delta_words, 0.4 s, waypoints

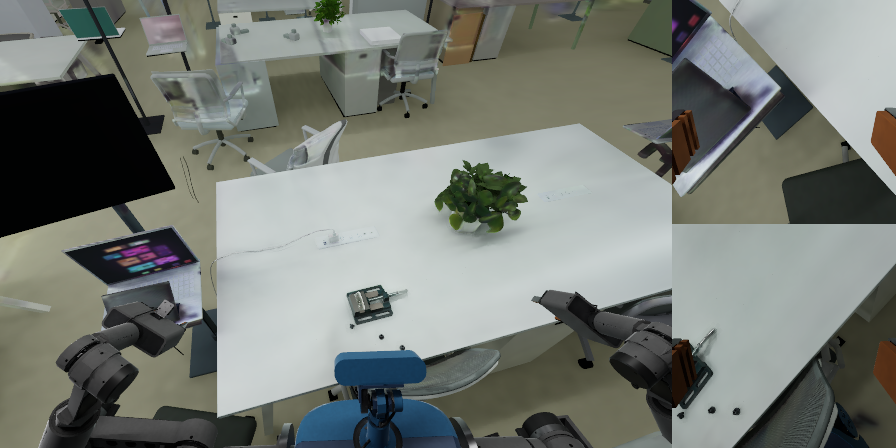R 556 754 373, -1 81 59, 78 38 -50, 68. L -426 745 344, -3 81 58, 86 31 -40, 68. Camera 1137, 0 75 67, 100 0 0

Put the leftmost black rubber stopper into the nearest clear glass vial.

R tipaway 0 L right 75 down 41 away 131 ccw 11 tipleft 3
